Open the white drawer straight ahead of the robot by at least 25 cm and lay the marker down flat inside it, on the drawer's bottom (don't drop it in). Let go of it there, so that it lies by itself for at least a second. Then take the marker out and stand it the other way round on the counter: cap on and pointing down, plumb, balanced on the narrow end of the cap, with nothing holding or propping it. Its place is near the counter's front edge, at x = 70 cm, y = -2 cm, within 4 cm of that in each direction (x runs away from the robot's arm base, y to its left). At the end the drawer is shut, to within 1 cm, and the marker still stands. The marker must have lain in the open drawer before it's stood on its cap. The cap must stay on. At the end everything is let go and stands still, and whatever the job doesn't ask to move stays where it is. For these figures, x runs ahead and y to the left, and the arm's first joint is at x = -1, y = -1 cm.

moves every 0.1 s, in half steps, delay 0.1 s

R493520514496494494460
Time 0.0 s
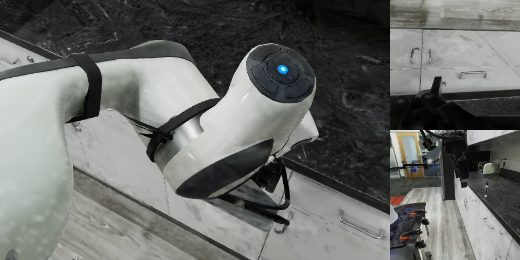C554 R512655338495597524412484544087e430550250

R485540531490488486460
R474574555481476474460
R465600575476470466462
R460622590472466460472
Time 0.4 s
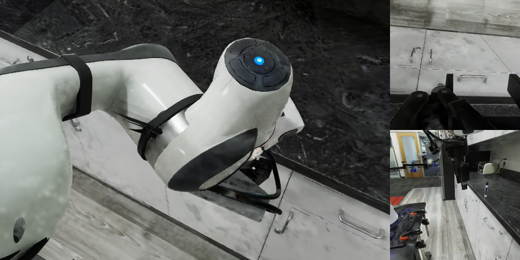C554 R509660342499598519408492538058e431550254

R457634597468464457482
R458638602469462455492
R459638604469460455500
R463636604471460456500
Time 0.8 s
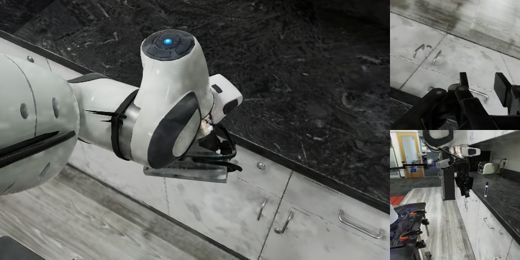C554 R502678355519598504403518518035e436551270

R470630608474460455500
R481624608481460453500
R488620606484458450500
R497612599490456450500
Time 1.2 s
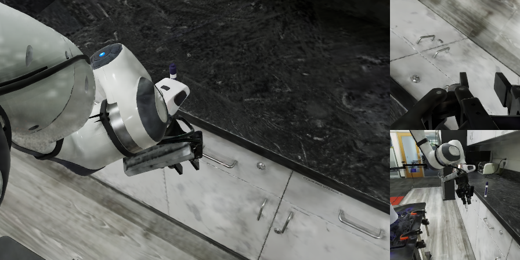C554 R494697367542591496409541492035e440556291

R505602589495456447500
R518588574500456447500
R525576566505456444500
R530566559509456444500
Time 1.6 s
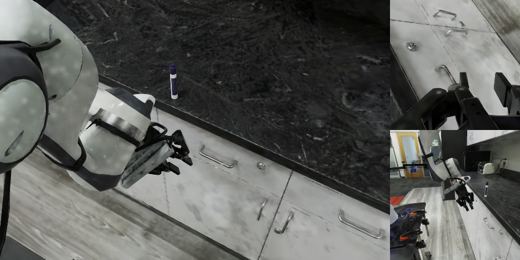C554 R492712377563578506427561470035e438566309

R529562557511456445500
R523558555512456449500
R520556552512458453500
R518546546511464462500
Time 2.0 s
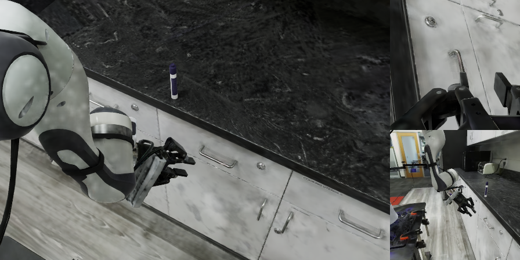C554 R495722382578558525455579458035e433576322

R515538541511472470500
R512522532507482479500
R510508527506490489500
R507498522504494495500
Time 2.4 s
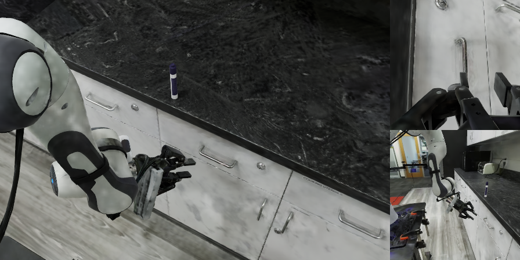C554 R496728385581546537472585455035e429585329

R509492518505496498500
R507492515505498498500
R507494511
R503496510
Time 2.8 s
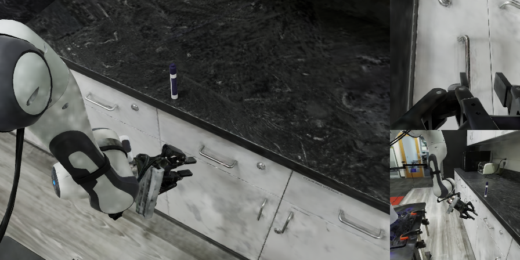C554 R497728387581544538474586456035e429586330

R502498507
hold
hold
hold
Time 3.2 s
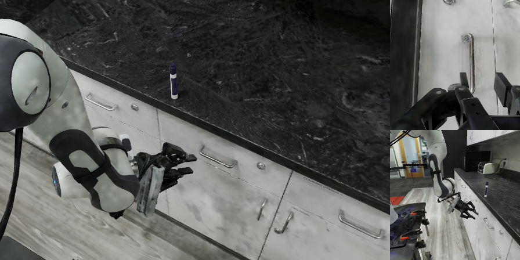C554 R497727388581543539475587457035e429586330

hold
hold
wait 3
R522512510
R543524522
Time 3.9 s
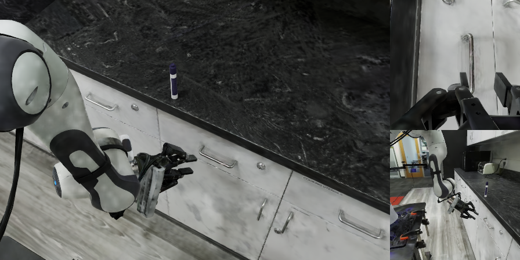C554 R498727388581543539475587457035e429587330

R565536531
R578548536
R572550532498500506491
R558548527498500506491
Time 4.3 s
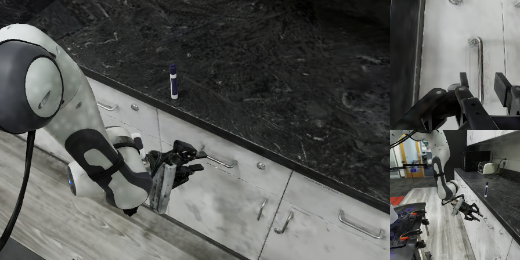C554 R506729392582541540477588457033e431591333

R544542524497500508494
R534538523497500508500
R520528516497500508500
R511522510497500508500
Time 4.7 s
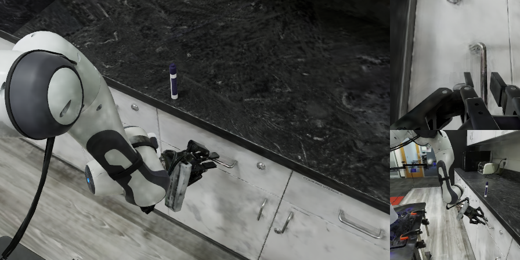C554 R513734395582541540477588457026e436597335

R503516503498500506474
R500512500498500506474
R500510500498502506478
R501506503498502506487
